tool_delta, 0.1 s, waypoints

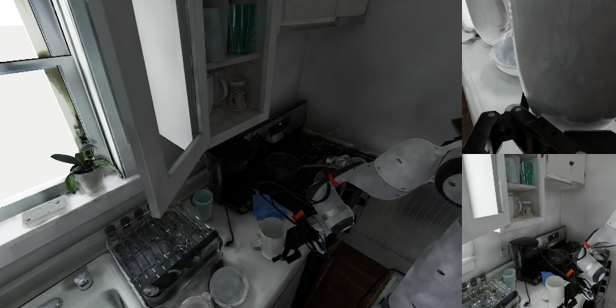R 142 769 485, -91 31 -28, -29 2 96, 79. Camera 855, 0 56 83, 100 0 0

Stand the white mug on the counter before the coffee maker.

R459501521498503498460
